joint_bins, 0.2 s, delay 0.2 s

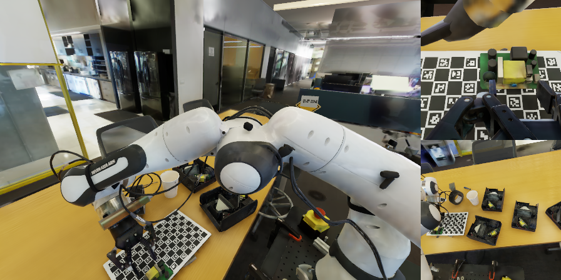R joints 30 67 -3 -57 22 77 22, 447 352 44, -77 -5 -64, -4 100 -2, 49. Camera 117 462 603, 59 -68 -42, -74 -67 4

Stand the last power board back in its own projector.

128 127 128 124 128 131 126 147
